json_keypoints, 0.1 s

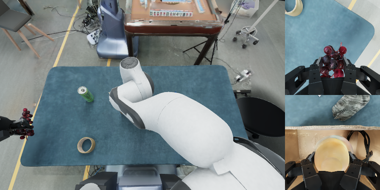R 546 28 137, -2 -1 -100, -94 35 1, 62. L 319 553 221, 0 0 -100, -53 85 0, 41. Camera 243 -27 862, 40 1 -91, 3 -100 0
{"right": {"points": [548.6, 29.4, 257.3, 584.4, 13.8, 136.7, 508.0, 42.5, 137.9]}, "left": {"points": [319.1, 553.7, 341.0, 302.9, 578.8, 220.9, 335.3, 527.5, 221.2]}}

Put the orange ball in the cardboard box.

{"right": {"points": [551.4, 34.5, 189.1, 589.3, 19.8, 69.0, 513.1, 49.1, 69.1]}, "left": {"points": [319.0, 553.7, 341.0, 313.5, 561.9, 221.0, 324.6, 544.2, 221.1]}}
